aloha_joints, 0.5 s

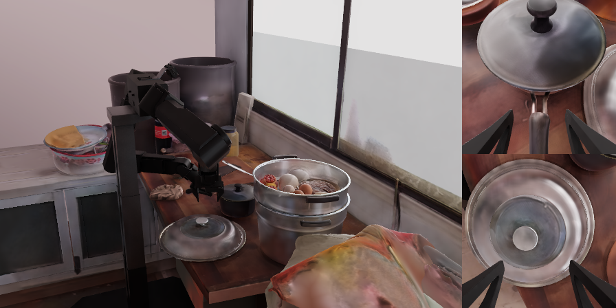R joints -49 77 106 -133 -40 2 45, 159 -255 178, 6 24 -97, 95 -30 -1, 72. L joints -21 -2 -31 107 -9 0 -40, 256 -7 88, 65 -37 -67, -50 -87 0, 58. Camera -326 -1710 923, 35 87 -34, 93 -37 0
[-0.363, -0.039, -0.536, 1.866, -0.158, -0.002, -0.695, 0.58, -0.863, 1.352, 1.845, -2.315, -0.705, 0.034, 0.788, 0.72]

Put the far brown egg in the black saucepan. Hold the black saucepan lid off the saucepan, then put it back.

[-0.358, -0.048, -0.545, 1.876, -0.151, 0.007, -0.721, 0.60, -1.030, 1.462, 1.727, -2.324, -0.914, 0.169, 0.874, 0.73]
